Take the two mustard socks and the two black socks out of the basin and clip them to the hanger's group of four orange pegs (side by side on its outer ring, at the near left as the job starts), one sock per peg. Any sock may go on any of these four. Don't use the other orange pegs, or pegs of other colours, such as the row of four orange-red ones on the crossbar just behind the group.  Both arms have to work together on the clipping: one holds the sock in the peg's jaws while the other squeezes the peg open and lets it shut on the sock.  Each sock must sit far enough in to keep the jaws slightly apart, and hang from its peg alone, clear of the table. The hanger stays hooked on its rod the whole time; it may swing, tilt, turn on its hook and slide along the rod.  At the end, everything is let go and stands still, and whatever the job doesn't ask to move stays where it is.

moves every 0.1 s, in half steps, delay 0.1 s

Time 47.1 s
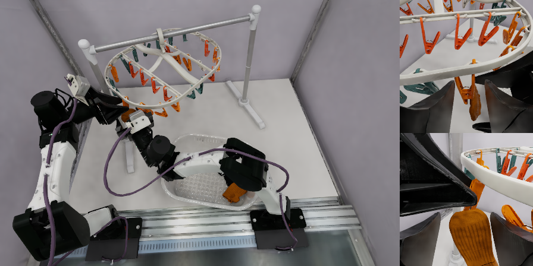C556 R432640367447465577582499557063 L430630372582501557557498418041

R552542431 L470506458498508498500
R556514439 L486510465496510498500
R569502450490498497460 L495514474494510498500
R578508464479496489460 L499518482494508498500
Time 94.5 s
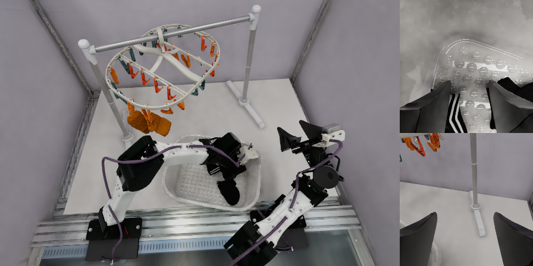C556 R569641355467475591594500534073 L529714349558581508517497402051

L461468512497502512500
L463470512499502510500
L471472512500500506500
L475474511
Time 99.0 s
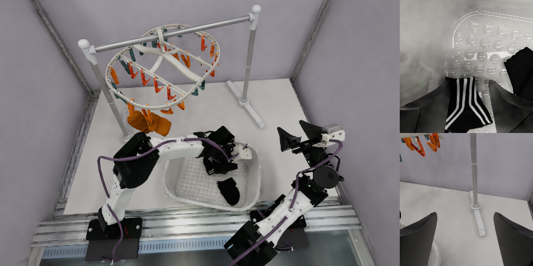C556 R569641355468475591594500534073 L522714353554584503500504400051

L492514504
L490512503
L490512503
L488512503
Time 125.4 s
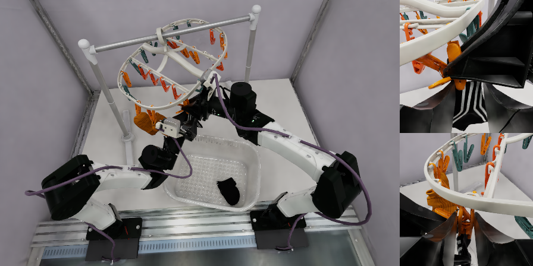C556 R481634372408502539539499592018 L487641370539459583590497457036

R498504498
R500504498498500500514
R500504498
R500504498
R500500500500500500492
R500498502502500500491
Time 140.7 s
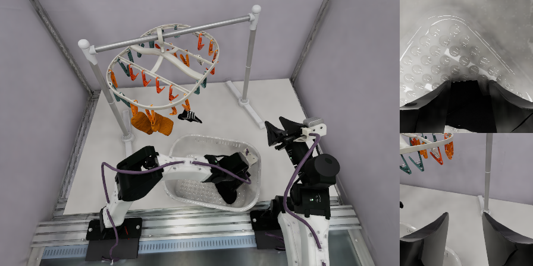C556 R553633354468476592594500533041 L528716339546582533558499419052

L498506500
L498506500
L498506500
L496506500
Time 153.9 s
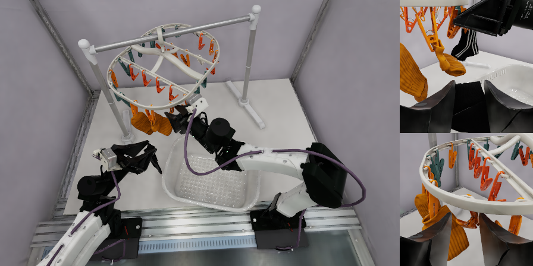C556 R470634368429477567569499572030 L452652344568464564568500427038

R496502500500498500495
R496500500
R496500500500512500500
R498500502500524500500
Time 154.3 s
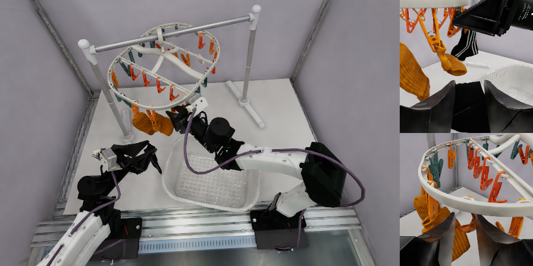C556 R470635369430477567569499572023 L452652344568464564568500427038

R498498502502536500500
R502492502504544500500
R510488505504550500500
R518484509504554502500
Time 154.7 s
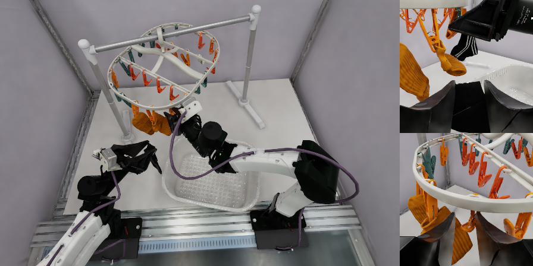C556 R468636369440479577579498561023 L452652344568464564568500427038

R522484509504556502500
R524484507504556502500
R524488505504556502500
R524488503504556502500
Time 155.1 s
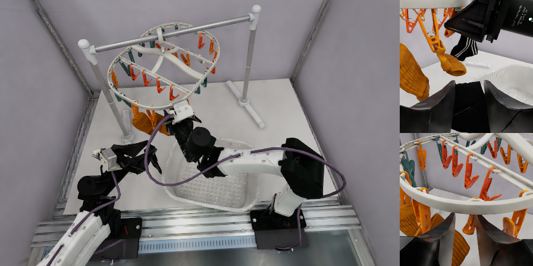C556 R468636371458478588590498543023 L452652344568464564568500427038

R522488499502542502521
R520490495502528500521
R520490493500516500515
R513490491500508500500
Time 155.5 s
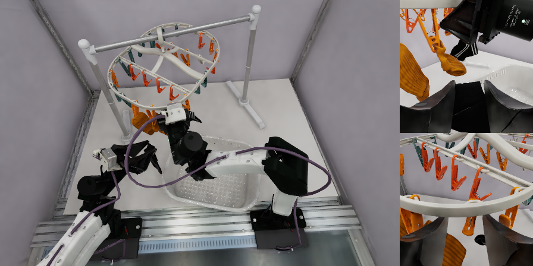C556 R470635372475477594597498525043 L452652344568464564568500427038

R503492490500492500500
R499494488500476498500
R495494488502464498500
R495494486502456498500
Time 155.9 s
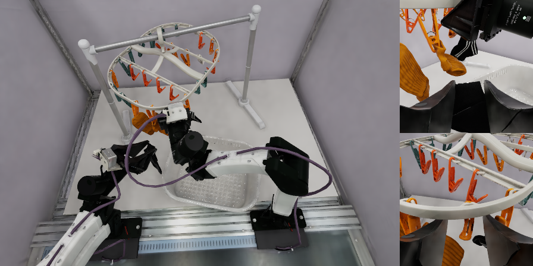C556 R471634371474476594596499527043 L452652344568464564568500427038

R495502490500452498500
R490510491498450496500
R487516489498448494500
R485516487498448494500
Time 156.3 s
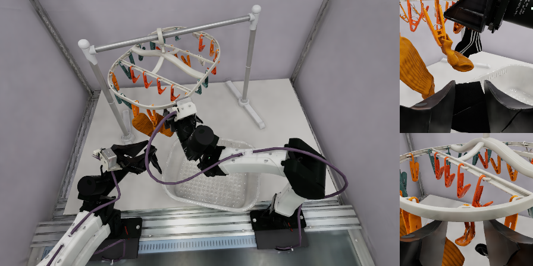C556 R471631371457475587590499544043 L452652344568464564568500427038

R483516483498446496500
R485516481498446496500
R487514479498458498500
R491512479498470498500
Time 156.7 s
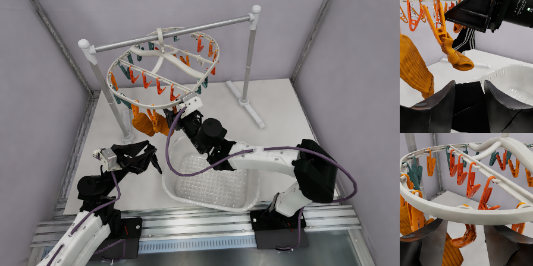C556 R470632372440476576579498561043 L452652344568464564568500427038

R493510480498482498500
R499510484498488498500
R505510488498492498500
R507508490
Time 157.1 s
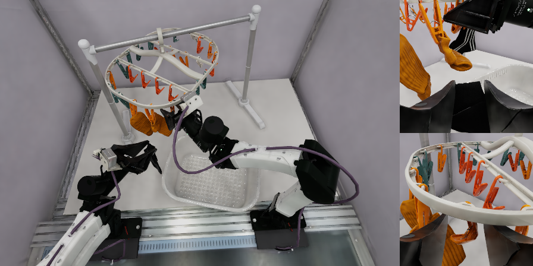C556 R468632370434476571573498568043 L452652344568464564568500427038

R508508492
R506508496
R502508500
R500508502
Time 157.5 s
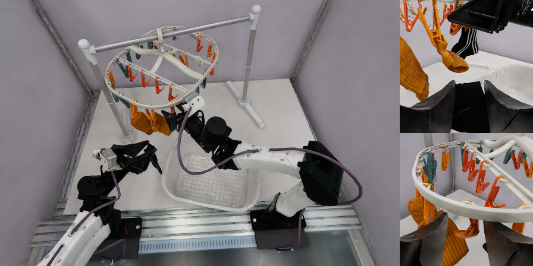C556 R469632369432477570572499570043 L452652344568464564568500427038

R500506502
R500504502
hold
hold
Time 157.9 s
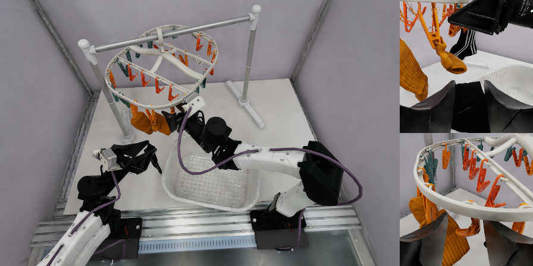C556 R469633369432477570572499570043 L452652344568464564568500427038

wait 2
R502504500498516500500
R506504498496530500500
R508506496496544498500
R506506494496550498500
R510500499498556498494
R516488505498560500494
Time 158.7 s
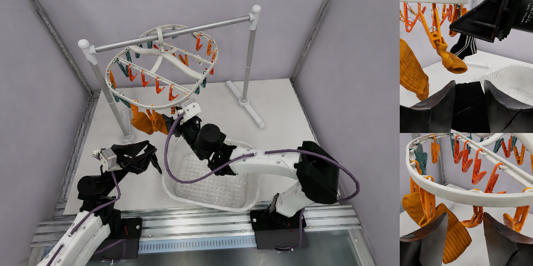C556 R469637368443481580582498558043 L452652344568464564568500427038

R522474503500562504488
R524472501500562504492
R524476497498562504483
R524482495498560502488
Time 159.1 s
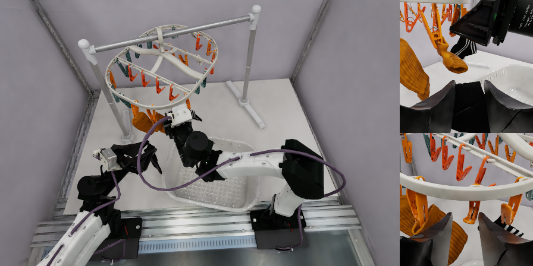C556 R471637368465482592594497535029 L452652344568464564568500427038

R520484495498546502479
R516486493498530502487
R512484493498516502491
R504482492500508504494
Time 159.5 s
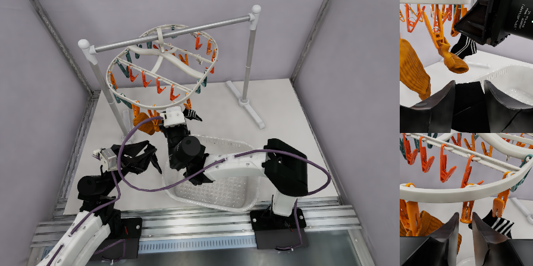C556 R473637368485483597599496515013 L452652344568464564568500427038

R494484492500504502494
R492484492500502502494
R490486491
R490492495
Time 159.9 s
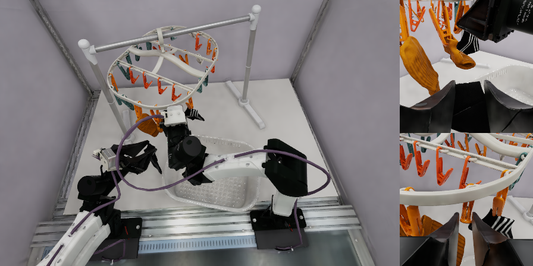C556 R474635368488483598599498511013 L452652344568464564568500427038

R494498500
R496502502
hold
hold
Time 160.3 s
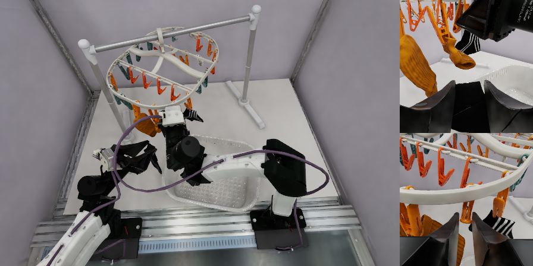C556 R473635367488483598599498512013 L452652344568464564568500427038

hold
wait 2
R508500502496506500490
R518502503492512500490
R526502505488518499490
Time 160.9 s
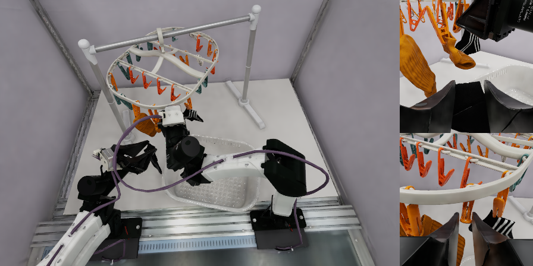C556 R474635367489483598599498511013 L452652344568464564568500427038

R532508506486522497490
R534510506484522497490
R536510506484524497490
R536512508482524495490
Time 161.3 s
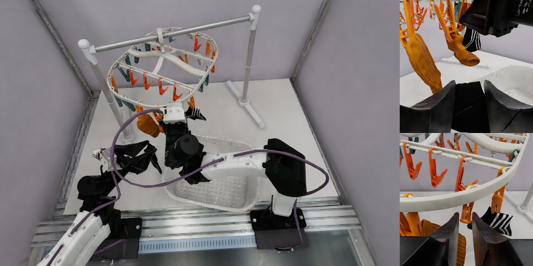C556 R477635368497488599600499503013 L452652344568464564568500427038

R537510510482526497490
R539510512482526499490
R541512514482528499490
R543512514482528499490
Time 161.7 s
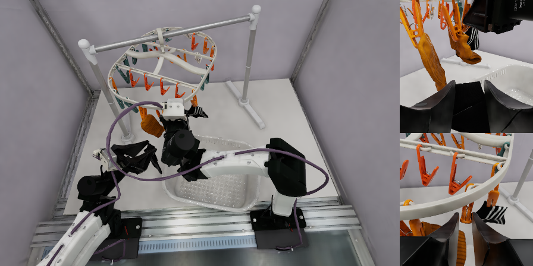C556 R480635368507495600600499493013 L452652344568464564568500427038

R543510514482528499490
R537508510488522499514
R532504506492516498511
R526502495498508498513
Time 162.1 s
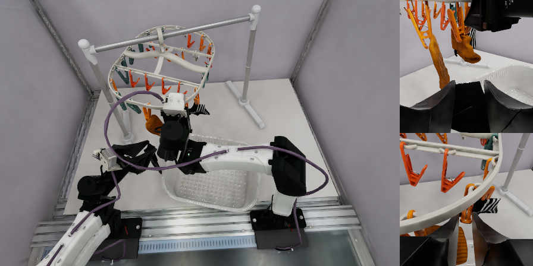C556 R482636370517502599599498483018 L452652344568464564568500427038

R523498487502504498500
R518494473504492500513
R512498459506480498512
R515498445508464498515
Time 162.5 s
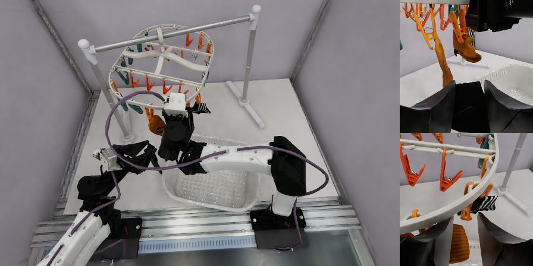C556 R483637369517501599599498483032 L452652344568464564568500427038

R518490435510452499508
R523490445512446501505
R522492459512444501500
R517504475512442499500
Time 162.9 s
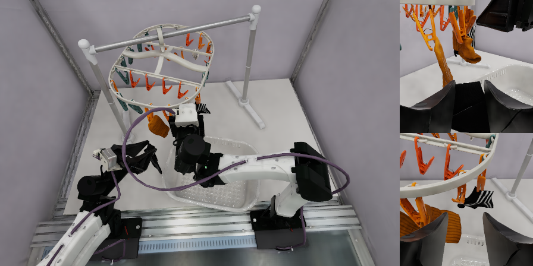C556 R487634361497496600600499503043 L452652344568464564568500427038

R513516483512440497500
R509522490510438495500 L516500499500494500490
R508526498510438495500 L534500498500488502490
R506526502510438497500 L546502499498480502490
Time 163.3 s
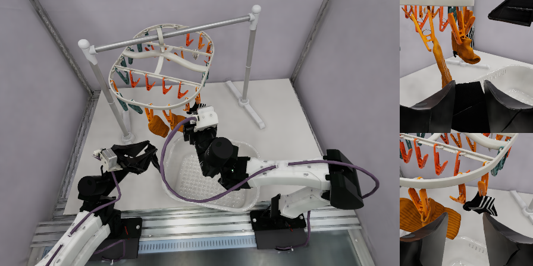C556 R491632359471489595596501530043 L454651343569463562567500426038

R502532500508436496500 L537506512496468502490
R496536498506434496500 L524508529494456504490
R492538496506432498500 L520510537494452504490
R490538491504432500500 L512496533500452502490
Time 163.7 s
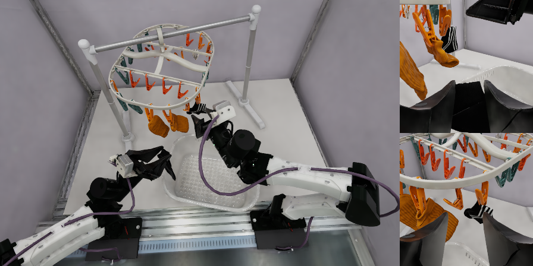C556 R495631362449482584585499552043 L466653339569466563568501426038

R487540487502436500500 L505478526506456496490
R483536481500442500500 L497466522509460490490
R481530477498456500500 L487460519509470486490
R485526477498464502500 L487464515509476486490
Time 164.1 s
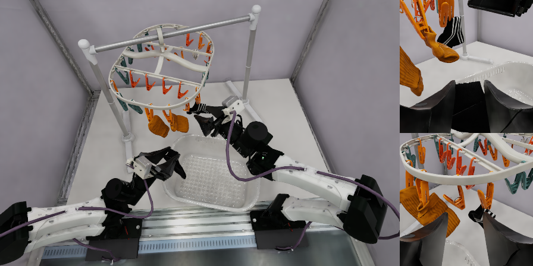C556 R496633364430480569570498571043 L472656341561470573577504437038

R491522481498470504500 L489470509507480490490
R500522492498474504500 L500472504507484490490
R504522496498476504500 L508478502504486494490
R502524496498476504500 L508486504502486496490
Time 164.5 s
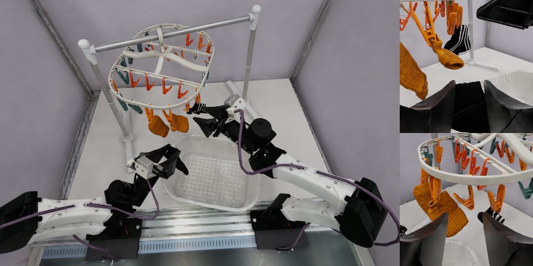C556 R495633363422478558560498580043 L472653342554466577582503443038

R500526494498478504500 L506488504502488496490
R500524494498484504500 L500484502502490494490
R500522492496490504500 L496484504502492494490
R500520494496494504500 L494488502502496496490
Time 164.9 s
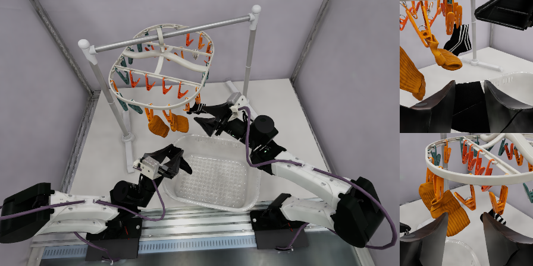C556 R494634363417477551552498585043 L474653342551466579585503447038

R504522496 L496492502
R506524500 L498496502
R506522502 L500496502
R504510502
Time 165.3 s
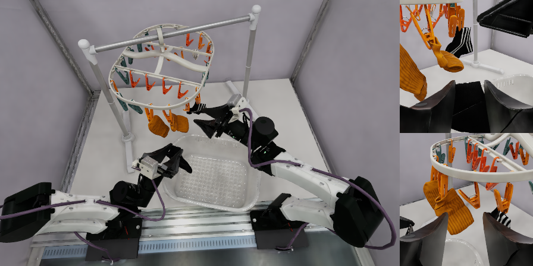C556 R494636362416477549550499586043 L474652342550465579585502448038

hold
hold
hold
hold
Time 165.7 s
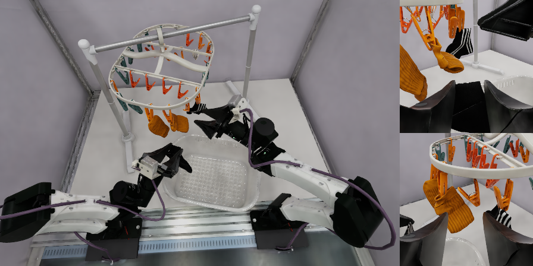C556 R495636362416476549550500586043 L474652342549465579585502448038

hold
R492502508
R483502515
R475502521500498498500
R471496522
R465474520506498502500
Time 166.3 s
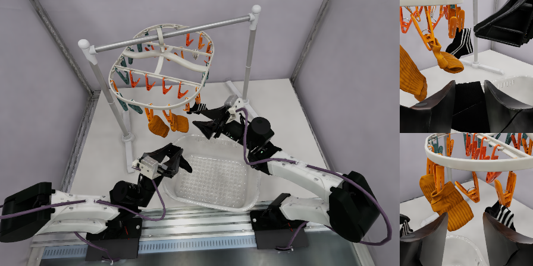C556 R493641365415480550550502586043 L474652342550465579585502448038

R461450520510498507500
R469442514512500509500
R469444512512500509500
R471450510510500507500
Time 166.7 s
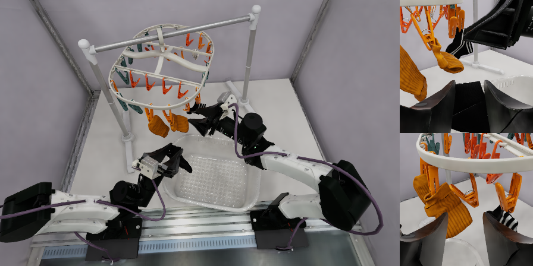C556 R488641368415481549550503587043 L474652342550465579585502448038

R471450512510500507500
R477454509510500505500
R480456507510500505500
R480456505510502505500
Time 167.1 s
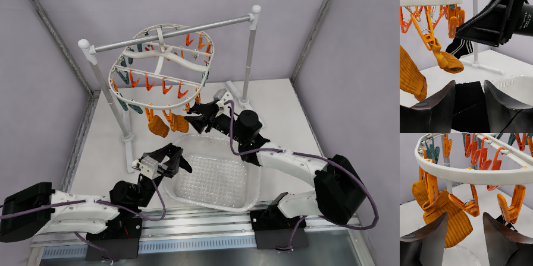C556 R486640370415481549549503587043 L474652342550465579585502448038

R476456507510502505500
R478458507508502504500
R482460507508502504500
R484460507510502505500
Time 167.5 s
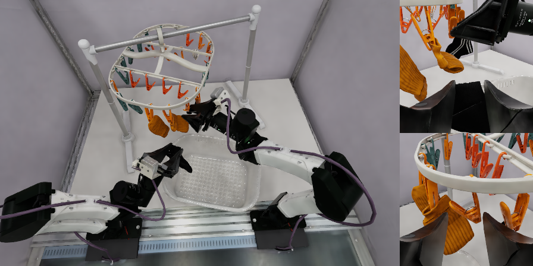C556 R483639371415480549550503587043 L474652342550465579585502448038

R486462503510500505500
R488462501510500505500
R490462499510500505500
R490460497510500505500
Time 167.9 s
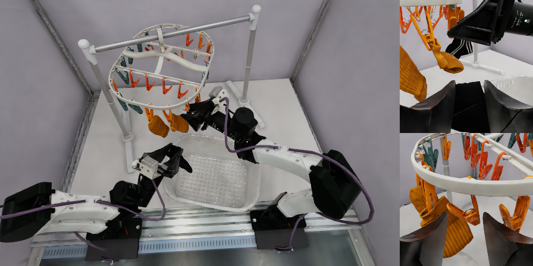C556 R483639372415481549550503587043 L474652342550465579585502448038

R490460497510500505500
R490460499510500505500
R492466500508500502500
R496482500
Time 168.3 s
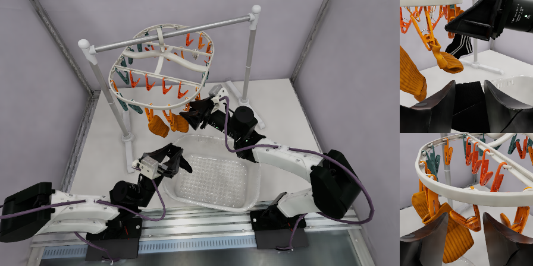C556 R482636372415478548549501587043 L474652342550465579585502448038

hold
R500506500
R500506500
R500506500
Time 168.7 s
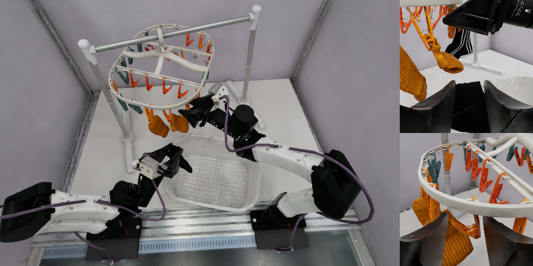C556 R481633372416476548550500587043 L474652342550465579585502448038

R500506500
R500506500
hold
hold
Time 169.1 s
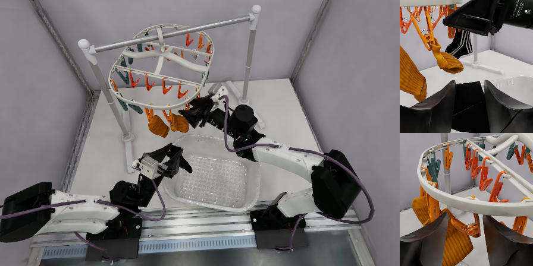C556 R481634372416477548550500587043 L474652342550465579585502448038

hold
hold
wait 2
R502496500500500502494 L519498517
R502494500500500502494 L538494536
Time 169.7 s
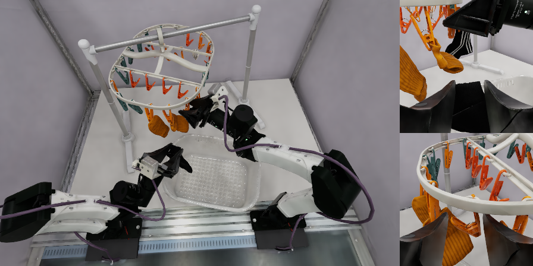C556 R481634372415478549550500587043 L474652342550465579585502447038

R502494502500500502484 L551492553
R504494504502500502486 L551490561
R506496506502500500472 L537488562500502494490
R504502506500498500478 L528482566503502490490
